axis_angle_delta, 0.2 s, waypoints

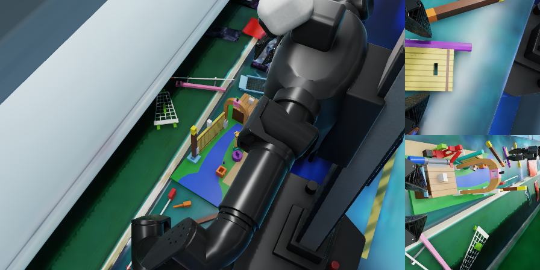R 234 -318 189, 25 78 -57, 95 -31 -1, 31. L 155 387 15, -15 -32 -94, -37 90 -24, 77. Camera -68 731 1265, 26 -50 -83, -89 -46 0

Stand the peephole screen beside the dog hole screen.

right position: 0.1 0.0 0.1; rotation: 0.41 0.77 0.48 0.2; gripper: 3.2
left position: -0.1 0.0 0.0; rotation: -0.88 0.38 -0.29 0.3; gripper: 7.2
